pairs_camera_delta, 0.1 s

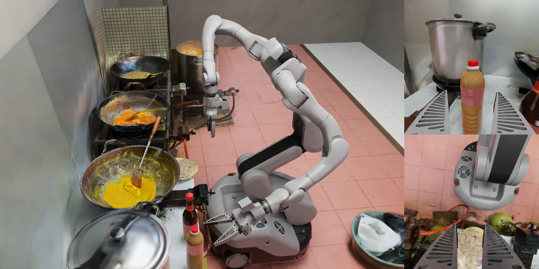R 52 -14 2036, 1 82 57, 25 55 -80, 59. L 39 412 1480, -91 40 -15, -36 -53 77, 101. Camera 1382, 0 -83 -56

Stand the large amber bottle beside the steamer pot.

R: position x=+0 y=+0 z=+0 rotation rx=+0.0 ry=-0.1 rz=+0.0 grip=+1 | L: position x=+21 y=-21 z=-3 rotation rx=+0.4 ry=+0.2 rz=-0.5 grip=+1
